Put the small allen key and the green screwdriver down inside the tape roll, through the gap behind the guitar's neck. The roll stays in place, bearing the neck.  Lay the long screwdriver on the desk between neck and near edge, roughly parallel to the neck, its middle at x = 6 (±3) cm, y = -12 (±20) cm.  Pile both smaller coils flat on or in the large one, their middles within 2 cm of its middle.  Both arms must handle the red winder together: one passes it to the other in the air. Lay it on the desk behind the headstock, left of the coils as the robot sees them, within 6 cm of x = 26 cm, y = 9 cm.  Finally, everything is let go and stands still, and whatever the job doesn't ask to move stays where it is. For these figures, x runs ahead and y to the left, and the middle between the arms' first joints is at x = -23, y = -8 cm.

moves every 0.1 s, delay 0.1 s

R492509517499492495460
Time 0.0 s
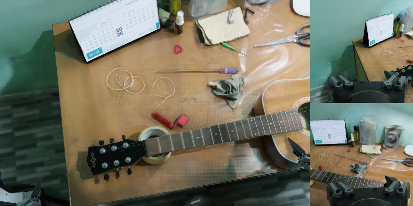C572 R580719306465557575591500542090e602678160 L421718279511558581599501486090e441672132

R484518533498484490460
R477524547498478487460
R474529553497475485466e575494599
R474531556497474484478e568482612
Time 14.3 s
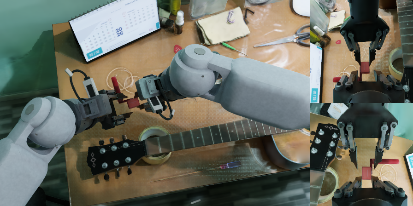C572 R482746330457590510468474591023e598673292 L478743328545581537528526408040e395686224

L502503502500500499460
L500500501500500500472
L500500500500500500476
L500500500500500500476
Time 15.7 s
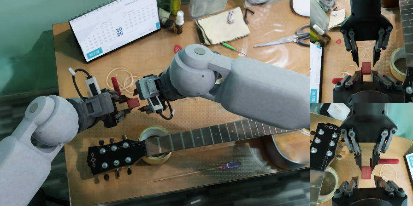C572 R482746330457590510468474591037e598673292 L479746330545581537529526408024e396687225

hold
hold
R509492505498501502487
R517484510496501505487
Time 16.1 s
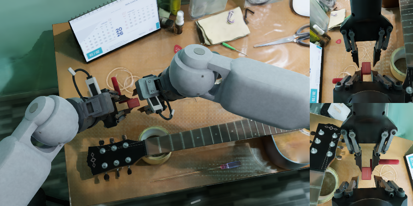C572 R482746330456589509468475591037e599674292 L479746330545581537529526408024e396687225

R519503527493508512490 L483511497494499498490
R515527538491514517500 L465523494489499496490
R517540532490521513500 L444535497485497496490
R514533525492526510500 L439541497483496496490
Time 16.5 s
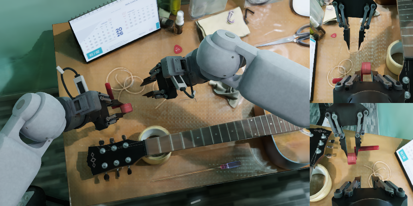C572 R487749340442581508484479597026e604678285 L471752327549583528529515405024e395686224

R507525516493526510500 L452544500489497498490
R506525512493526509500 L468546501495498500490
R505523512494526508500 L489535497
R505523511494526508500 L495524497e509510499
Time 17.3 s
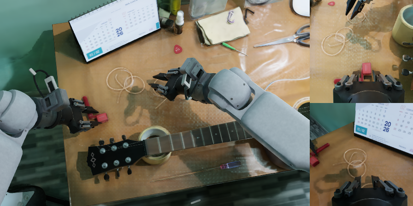C572 R492766354440570538553499585026e601700264 L455771327551584519532502405034e397688226

L500504495
L502503496
L501503496
L501502498
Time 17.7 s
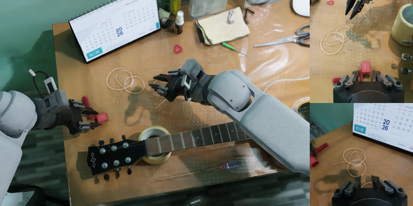C572 R492766354440570538554500584026e601701263 L455772326551584518532501405035e397688226

hold
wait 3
L496485499
L492470498500499500500
L492472514502488500488
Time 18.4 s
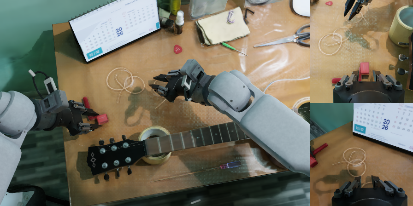C572 R492767354440570538554500584026e601701262 L454769325551584517532500405035e397688225

L498483527503478499488
L505496530502474498492
L507502532502472497500
L507504534503471497500
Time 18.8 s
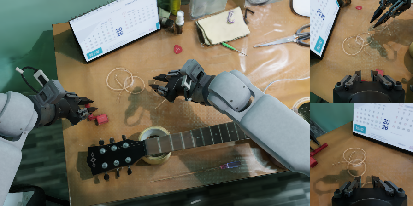C572 R492767354440570538554500584026e601701262 L452764336544583535561502421024e398690222

L506505533502471497500
L507503529502475497500
L495504531501475501500e484475530
L496502519500485502500e495488520
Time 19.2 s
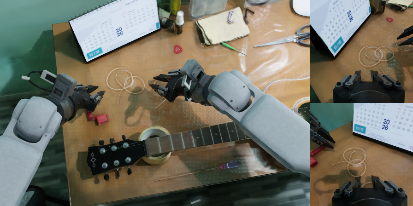C572 R492767354440570538554500584026e601701262 L455766348532579552586499450024e400692224

L499498507501498502500
L497495505
L497494505
L497494505
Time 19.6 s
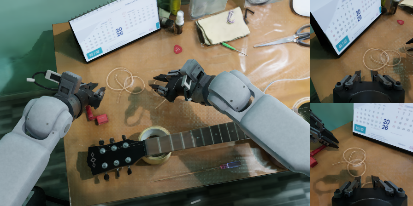C572 R492767354440570538554500584026e601701262 L455767350527580554590500456024e399689228

L497495505
L498496504
L499497503
L499499502
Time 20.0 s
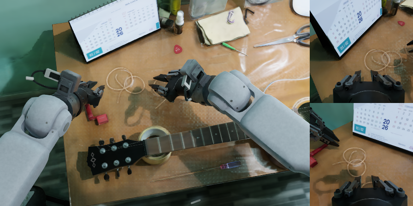C572 R492767354440570538554500584026e601701262 L455766351527579555590501456024e399689229

hold
hold
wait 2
R487504509500500500488 L507506513500500500489
R475508517500500500488 L514512526500500500489
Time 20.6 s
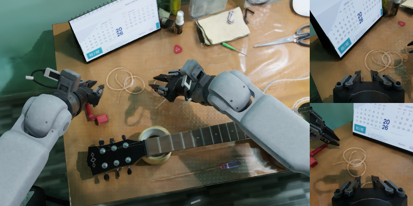C572 R491767354440570539554500584024e599701263 L455766352526579555590501456022e400689230

R474514516500500500491 L516518526500500499492
R483521512 L510522519e512499525
R494520506 L503520508e503494517
R498512502e498496508 L501512503
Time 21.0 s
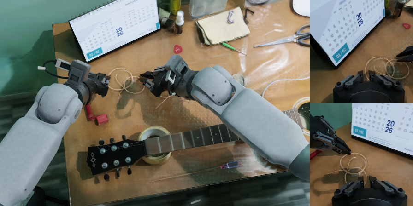C572 R482772360440570539554500584014e590702267 L459773360527579555590500456013e405691238

R502507500e502495506 L501506500
R504507498 L501506497
R504507498 L501506496
R504507498 L501506496
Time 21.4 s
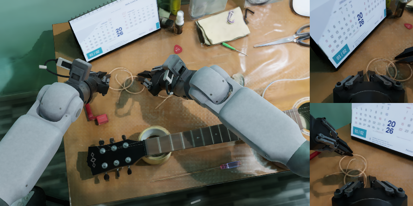C572 R481773361439569539554500584013e589702269 L459774362527578556590501456013e405689240

R504507497 L501505496
R504507497 L501505496
R504507497 L501505496
R504507497 L501505496
R504507497 L501505496
R504507497 L501505496
R504507497 L501505496
R504507497 L501505496
R504507497 L501505496
R504505497 L501505496
R504504497 L501504496
R504504497499500498487 L501504496499500500487
R504504498499500499487 L501504496499500500487e498496503
R503504498499500499494 L501504496499500500494e498496503
R503503498 L500503497
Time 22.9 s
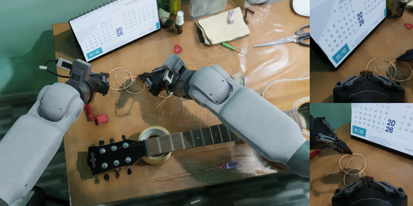C572 R481773360440570539554500584002e590702269 L460774362526579556590501456002e405689241

R503503498 L500503497
R502503499 L500503497
R502501499 L500501497
R502500499 L500500497
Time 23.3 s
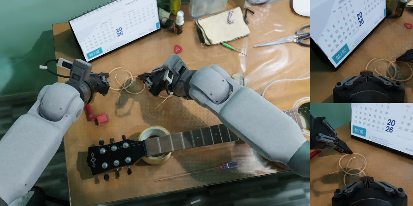C572 R481773360440570539554500584002e590701269 L460774362526579556590501456002e404688241

L500500497
Re504496504 Le497495503
Re504496504 Le498496503
hold
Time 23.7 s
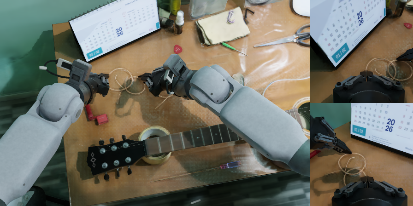C572 R482773360440570539554500584002e590701270 L460774361527579555590500456002e404688241

hold
hold
R505500493
R509500487
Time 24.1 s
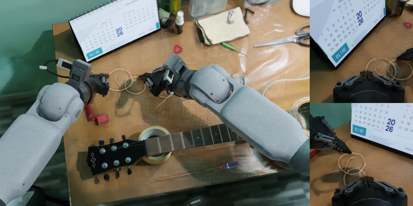C572 R482773360440570539554500584002e591701270 L459774361526579555590501456002e403687241

R511499483
R511498482 Le495490507
R507486488 L500500500500500500514e494488509
R502475494e516490503 L500500500499501501509
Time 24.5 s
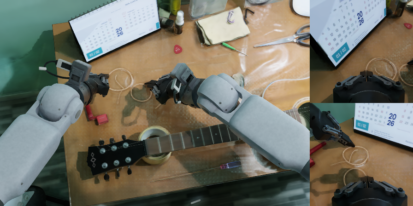C572 R487773353441571538554500584002e597700266 L460774361527579556590500457003e402686242

R497477501e511489508 L498488497500500501506
R497487503 L494477493
R497495501 L494467488e478479492
R497495502 L495467482e475474489
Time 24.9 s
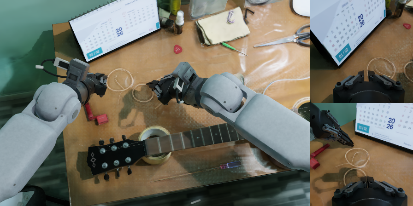C572 R488768352441571538554500584002e601698267 L458769358525580555590501457010e399682241

R496495502e503494506 L497476492
R496495502e503494506 L502485502
R499497502 L503493503
R499498501 L501494504
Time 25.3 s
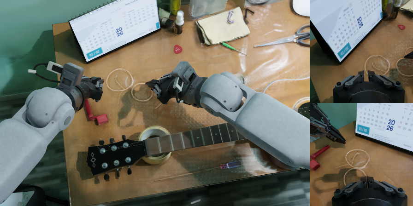C572 R487767353441571538554500584002e601697268 L456764353526580555590501456010e393677238

L500494505
L500494505
L500495504
L500497502
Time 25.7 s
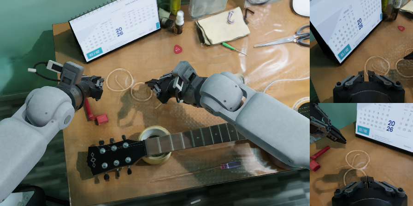C572 R487767353440570538554500584002e601697268 L457763354526580555590501456010e393677238

L501498501
hold
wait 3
R483498511 L491490489500500500540
R466497522 L483480477500500500540
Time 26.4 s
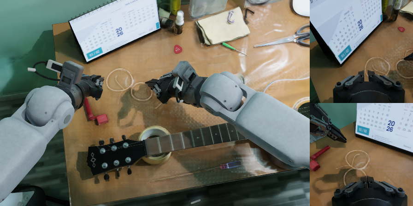C572 R487767353441571539554500584002e599697270 L456761354526579555590501456015e392675237

R455500526 L474472466500500500540
R459509526 L474471455499501500540e469461464
R477515515 L476474457498501500538e473459467
R493517506e490495510 L481474467499501500524
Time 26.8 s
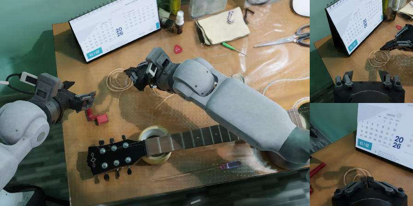C572 R470767363440570539554500584002e585697277 L445750341526579555590501457072e382665226

R503514501500500499514e500495506 L492483484500501500510
R502506501500500499509 L499495495
R501501501500500500506 L503500499
hold
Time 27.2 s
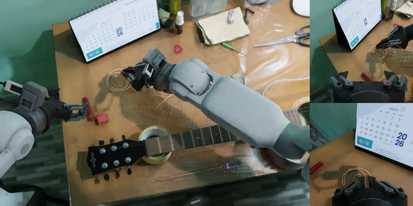C572 R470771363440570539554500584011e583696279 L442744335526580555590501456089e378657220

hold
hold
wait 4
R507485495500500499514
R513470491500500499514
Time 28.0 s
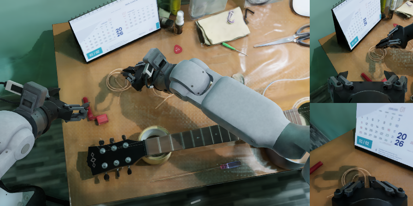C572 R470771363441571538554500584012e585696279 L442745335526580555590501456089e378657220

R530471479499501499510
R545482466497502497500
R554496459496503496500e555487477
R552499459497502496500e552482478
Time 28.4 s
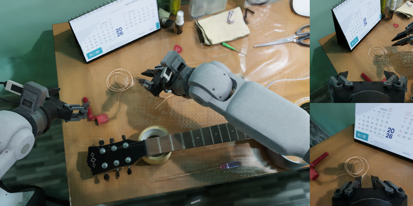C572 R486762354445574538557500582024e599694273 L442744335526580555590501456089e378657220

R547506461498501496500
R539509465497501497500
R520504480e519489492
R506500495e507492501
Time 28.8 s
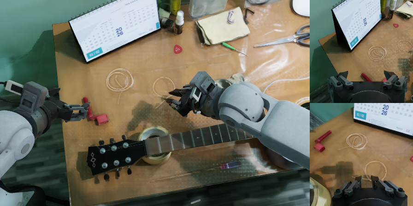C572 R503765342449578536558500581024e615688266 L442744335526580555590501456089e378657220

R498498499
hold
hold
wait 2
R488506509500500500490
